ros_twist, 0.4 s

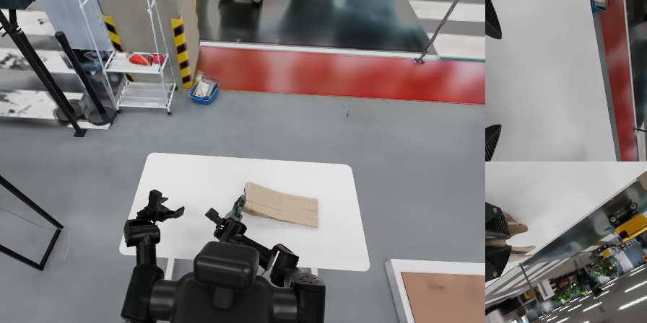R 563 -22 68, 94 -27 -19, 2 -53 85, 10. L 510 299 74, 71 -38 -59, -43 -90 7, 96. Camera -124 -39 1370, 57 2 -82, 6 -100 2

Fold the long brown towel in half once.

right_twist: {linear: {x: -0.003, y: 0.015, z: 0.001}, angular: {x: 0.02, y: -0.02, z: 0.02}}
right_gripper: {position: 0.029}
left_twist: {linear: {x: 0.000, y: 0.000, z: 0.000}, angular: {x: 0.00, y: 0.00, z: 0.00}}
left_gripper: {position: 0.096}
